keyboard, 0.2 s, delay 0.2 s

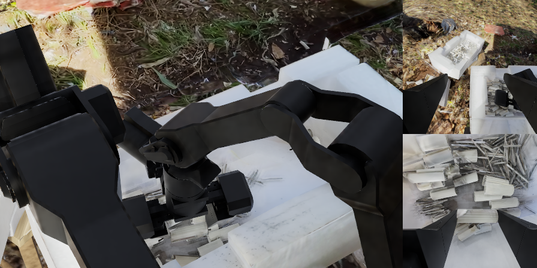R -22 786 534, -1 99 14, 96 -3 28, 55. L -195 487 439, -40 64 66, 85 -1 52, 86. Camera 850, 0 73 68, 100 0 0

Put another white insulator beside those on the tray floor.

R> d1 x8
